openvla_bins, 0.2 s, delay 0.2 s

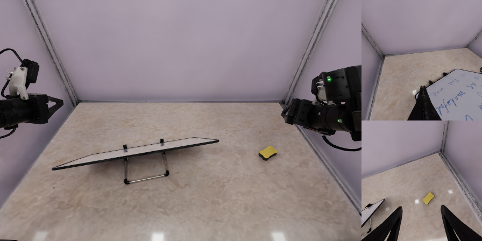R 342 -11 543, 2 -3 100, 96 29 -1, 68. L -339 -49 510, 30 -27 92, 96 8 -29, 0. Camera 583, -1 -76 -65

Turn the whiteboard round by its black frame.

126 147 156 100 148 154 186 128 140 154 119 150 167 0
